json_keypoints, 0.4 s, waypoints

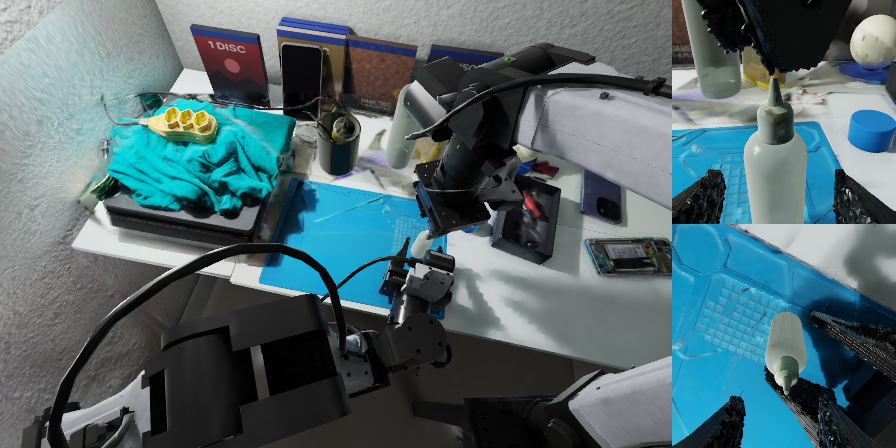R 279 -167 110, 0 -1 -100, -98 -21 0, 37. L 265 -166 41, 94 -34 -6, -34 -94 -2, 53. Camera 48 -1 549, 47 -3 -88, -4 -100 2
{"right": {"points": [279.2, -165.5, 230.0, 307.2, -160.6, 110.0, 251.3, -172.6, 110.0]}, "left": {"points": [152.8, -125.4, 47.5, 253.1, -200.4, 40.0, 277.9, -131.7, 41.5]}}

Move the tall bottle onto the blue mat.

{"right": {"points": [289.9, -164.3, 252.5, 322.4, -156.2, 133.7, 269.6, -178.8, 131.6]}, "left": {"points": [141.7, -122.2, 69.7, 241.7, -198.1, 65.3, 267.1, -128.0, 64.2]}}
